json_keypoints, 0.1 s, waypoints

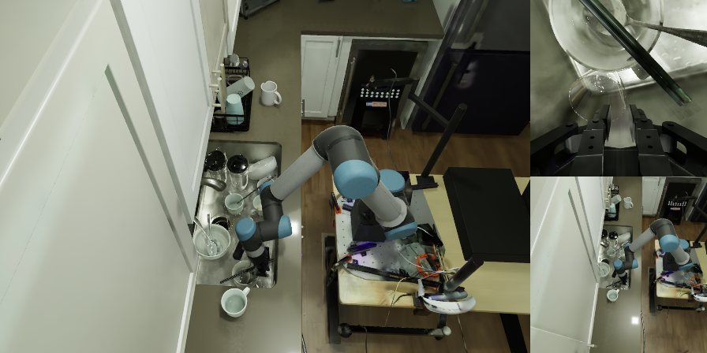R 454 267 -56, -25 16 -95, -28 -96 -8, 20. Camera 425 849 1425, 3 -58 -82, -100 -5 0
{"arm": {"points": [484.5, 248.4, 58.3, 459.5, 285.9, -54.6, 448.3, 248.0, -57.8]}}

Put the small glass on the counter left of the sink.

{"arm": {"points": [479.2, 249.2, 51.1, 453.7, 286.5, -61.9, 442.2, 248.4, -64.8]}}
